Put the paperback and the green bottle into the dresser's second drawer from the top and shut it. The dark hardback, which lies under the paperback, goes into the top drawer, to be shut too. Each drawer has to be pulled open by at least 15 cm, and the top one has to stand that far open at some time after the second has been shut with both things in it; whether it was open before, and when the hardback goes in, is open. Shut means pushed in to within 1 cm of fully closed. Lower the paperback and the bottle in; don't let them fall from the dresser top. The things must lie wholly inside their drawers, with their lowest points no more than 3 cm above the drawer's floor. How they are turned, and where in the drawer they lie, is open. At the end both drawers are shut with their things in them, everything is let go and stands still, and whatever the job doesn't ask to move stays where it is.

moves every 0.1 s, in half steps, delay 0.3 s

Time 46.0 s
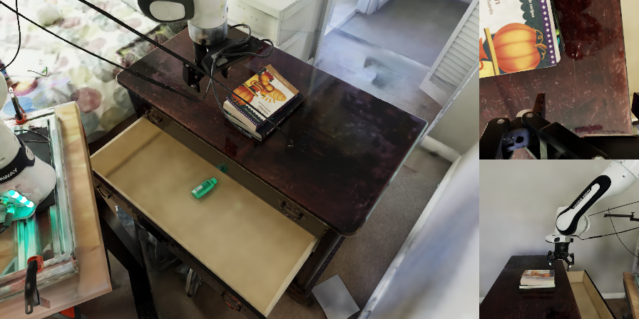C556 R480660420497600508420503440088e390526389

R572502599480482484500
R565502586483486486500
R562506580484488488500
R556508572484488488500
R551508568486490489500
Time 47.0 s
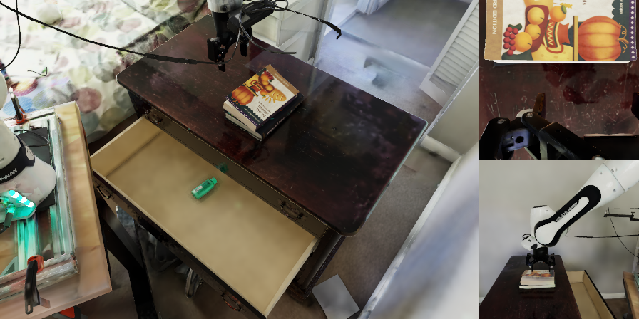C556 R495660440511599490432500427088e390540406

R525506552496494493500
R525506552496494493500
R520506549497496494500
R515506545
R512506539
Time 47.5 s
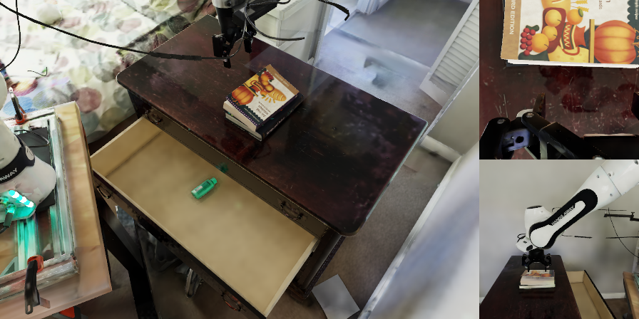C556 R499660443514598487434499425088e391543409

R511504538
R509504537
R508504532
R508504524
R505502513
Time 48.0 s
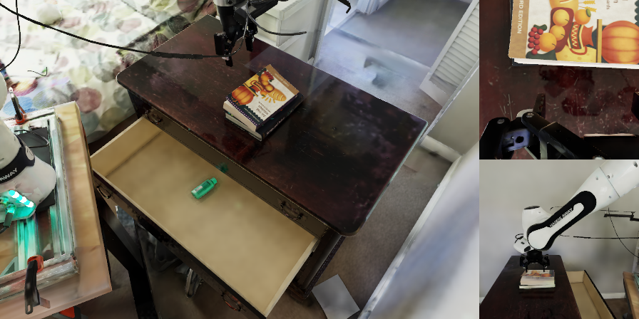C556 R500660445515598486435499424088e391545410

R504500504
hold
R499496499
R497496500
R494496500
